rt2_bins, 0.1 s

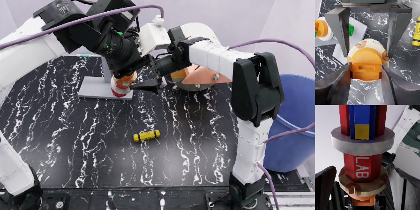R 296 35 256, -24 91 -33, -80 -38 -46, 70. L 255 34 328, 60 -44 -67, -80 -36 -48, 38. Camera -254 -10 708, 69 -6 -72, -2 -100 6

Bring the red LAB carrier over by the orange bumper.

0 127 130 127 128 128 128 51 128 128 128 128 128 128 176
